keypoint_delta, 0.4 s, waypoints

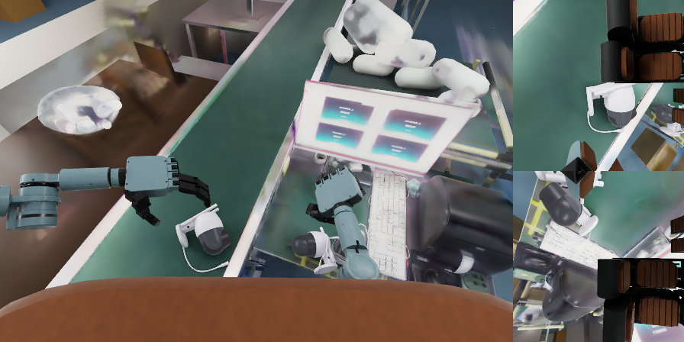R 241 637 373, 58 81 -11, -31 10 -94, 117, tips -79 -52 121, -112 -184 108, -87 -196 104, -14 -81 61, 5 -91 52. L -226 567 320, -15 97 -18, 77 22 59, 119, tips -78 57 118, -107 190 104, -82 202 100, -12 82 61, 8 91 52. Base. Camera 870, -1 79 62, 100 1 0

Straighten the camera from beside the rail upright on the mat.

R483513496498507498503491486t500500500m500500500l500500501 L500500500496499497504501503t500500500i500499500m500499500r500500500
